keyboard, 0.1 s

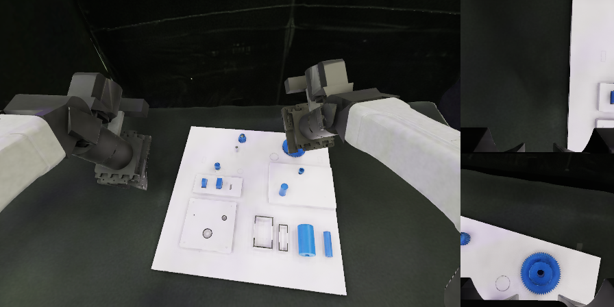R 155 482 341, -9 83 55, 99 0 17, 49. L -219 447 227, 3 95 31, 100 0 -9, 35. Camera 533, -3 82 56, 100 4 0

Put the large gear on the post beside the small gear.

R> f2 L> x1
